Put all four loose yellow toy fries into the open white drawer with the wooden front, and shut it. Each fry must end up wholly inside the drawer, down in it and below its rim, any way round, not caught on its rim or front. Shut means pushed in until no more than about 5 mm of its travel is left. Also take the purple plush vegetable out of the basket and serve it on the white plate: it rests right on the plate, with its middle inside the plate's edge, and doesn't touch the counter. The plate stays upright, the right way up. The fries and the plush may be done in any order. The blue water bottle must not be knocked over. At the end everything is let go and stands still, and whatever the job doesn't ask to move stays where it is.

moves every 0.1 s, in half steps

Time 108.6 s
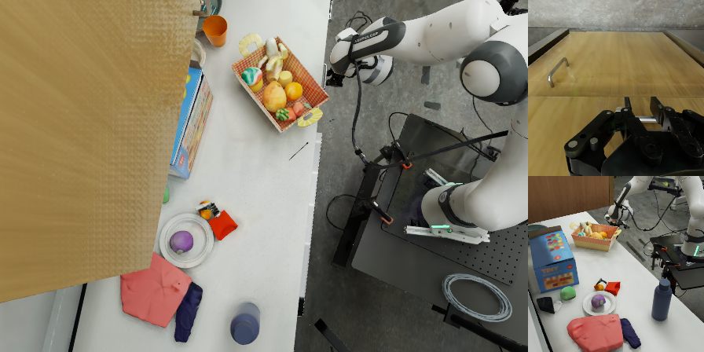C578 R556781402467594504488500401034e614634337

R484496499
R484496499
R486496498
R487496499
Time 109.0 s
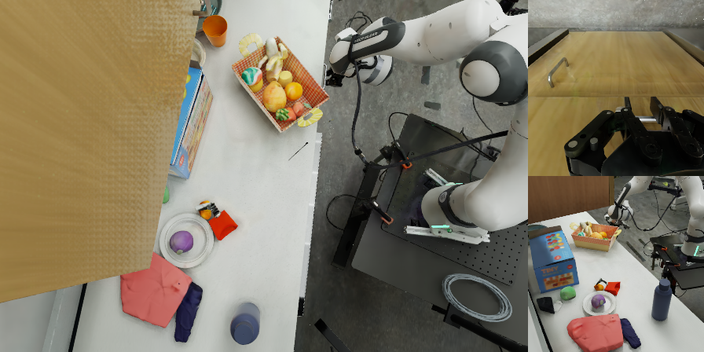C578 R555781402467594504487500401034e614634337

R487496499
R487496499
R487496499
R487496499
R487496499
R487496499
R487496499
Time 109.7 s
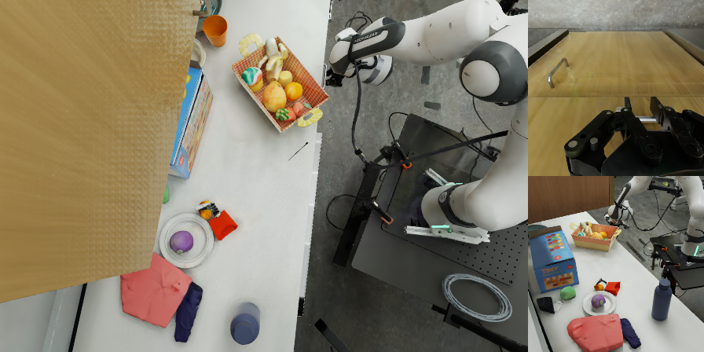C578 R555781402467594504486499401034e614634337

R496486498501500502540
R505476496501500502540
R527456493501500502540
R546436488500500500540
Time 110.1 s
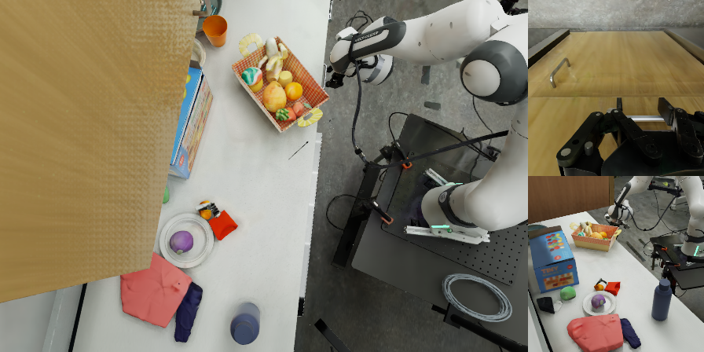C578 R556780403466594505486500401060e614633337

R564418483498498501533
R580410474498498501524
R581420468497496500514
R579434462496496498505
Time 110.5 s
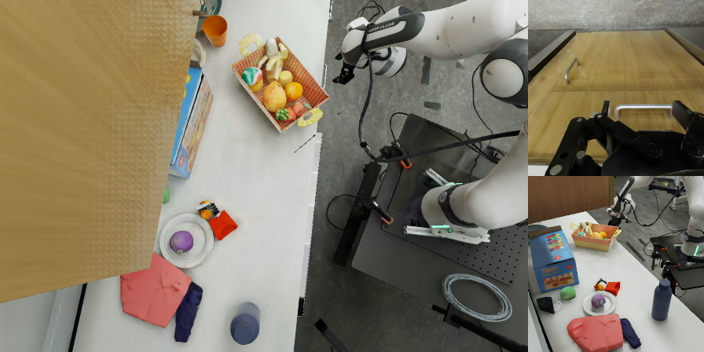C578 R562770405465594506484501401088e619626333

R560458461496494498500
R546476464498494497500
R536490468498494497500
R531496472498494497500
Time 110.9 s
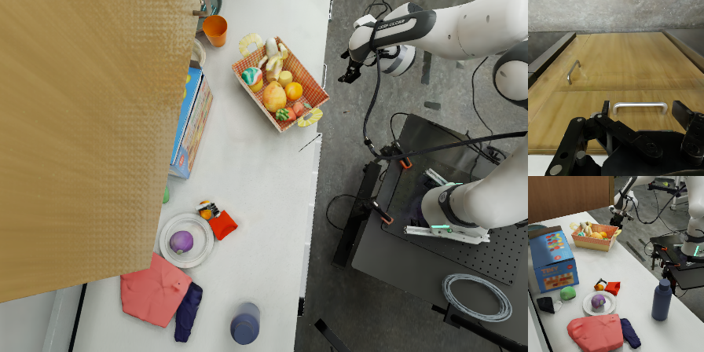C578 R565766403465594506484500401088e621623329

R531496475498494497500
R529496476498494497500
R526494481
R521492487
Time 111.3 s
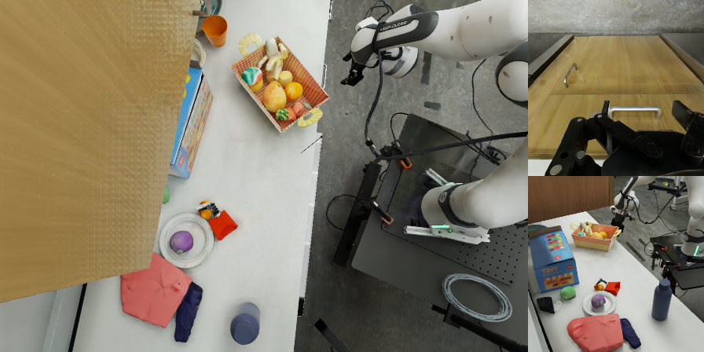C578 R567766401466594504486500401088e622622328

R512492493
R506496498
hold
R498504501
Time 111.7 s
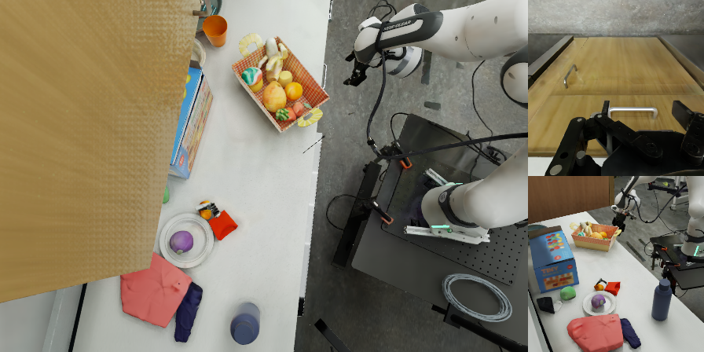C578 R569765400466594504487499401088e623620327

R498506504
R498506504
R498504504
R498504504
R498504504
R498504504
R498504504
